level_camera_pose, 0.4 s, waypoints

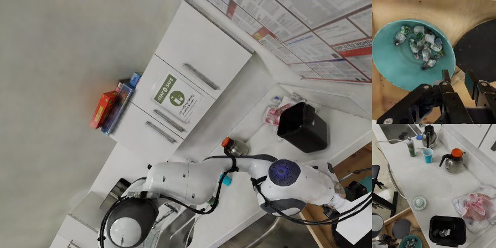R 63 613 430, 16 96 23, -98 13 13, 26. Camera 597, -9 7 99, 59 81 0
R516653358516596523402513513026

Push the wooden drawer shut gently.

R506648340514594532402508518026
